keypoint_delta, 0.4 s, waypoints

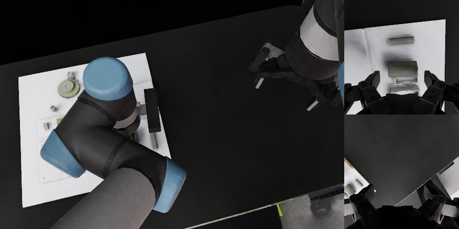R 198 453 245, -1 100 1, 89 2 -45, 85. L -104 697 250, 0 100 0, 14 0 -99, 76. Camera 760, 0 91 41, 100 0 0

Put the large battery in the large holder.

L500519499502500495500500504
